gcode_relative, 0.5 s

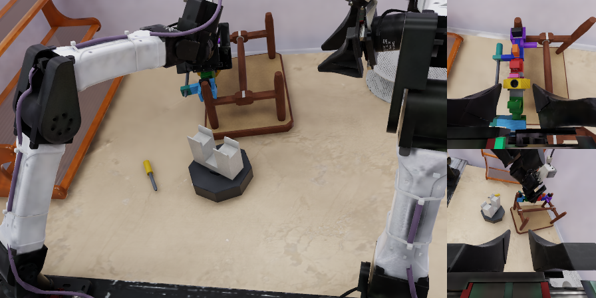R 383 -221 252, 20 96 -20, 96 -14 25, 42. L 540 49 133, 83 15 -53, 15 -99 -4, 74. Camera -250 -196 701, 65 21 -73, 14 -98 -16

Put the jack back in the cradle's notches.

T1 G91 G1 X0.0 Y0.0 Z0.0 A0.0 B0.0 C0.0 S42.1
T2 G91 G1 X7.4 Y2.1 Z1.8 A-5.2 B-1.1 C-0.3 S73.4
